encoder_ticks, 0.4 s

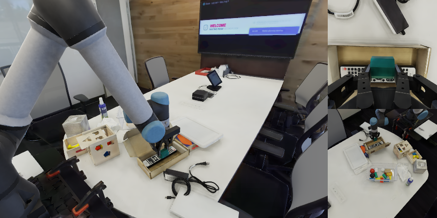R joints -206 -50 116 -156 -90 78, 538 -111 93, 0 0 -100, -97 23 0, 37. Camera 67 -512 636, 69 56 -45, 62 -78 -3
-292,1475,3368,277,1025,2932,37

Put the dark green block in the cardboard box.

-300,1518,3365,240,1024,2924,0
